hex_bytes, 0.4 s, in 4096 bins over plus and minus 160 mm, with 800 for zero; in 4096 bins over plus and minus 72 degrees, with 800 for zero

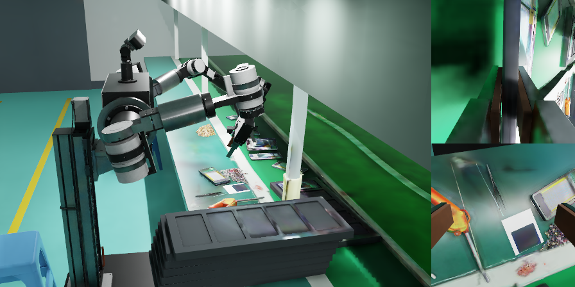R 57 663 1751, -44 88 17, 7 -16 98, 74. L 203 851 2366, 32 57 -76, 11 -82 -56, 8. Camera 878, 0 34 94, 100 0 0

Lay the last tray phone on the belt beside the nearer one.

8008008008008008000007FB7DB81B800800800FFF
